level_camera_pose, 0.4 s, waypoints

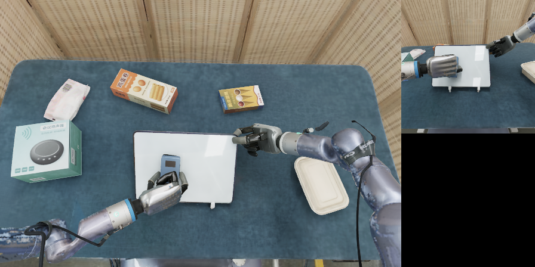R 109 696 259, -99 -10 11, -1 77 63, 5, tips -20 100 105, -40 110 134, -45 75 99, -54 73 77, -71 74 70. L -77 745 164, 0 67 74, 100 3 -2, 54, tips -1 92 122, 13 138 150, 23 79 88, 35 78 70, 53 83 64. Camera 847, 2 93 37, 100 -2 0
R527674315401490511499577563005t500500500i500500500m500500500r500500500l500500500 L481686291500567574600503498054t500500500i500500500m500500500r500500500l500500500

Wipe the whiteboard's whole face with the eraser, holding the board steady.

R527674315401490511499577564000 L487672307501566575600501497044
